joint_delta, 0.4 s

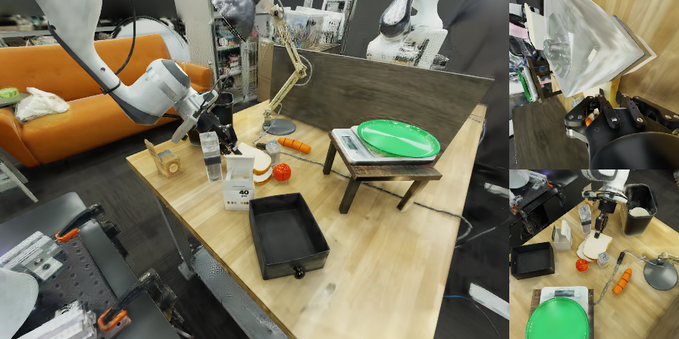R joints 51 45 -35 -117 -38 146 40, 581 30 44, 20 -68 -71, -19 68 -71, 30. Camera 197 -385 445, 59 50 -63, 65 -76 1

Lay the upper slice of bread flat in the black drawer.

R523391467453468446463470
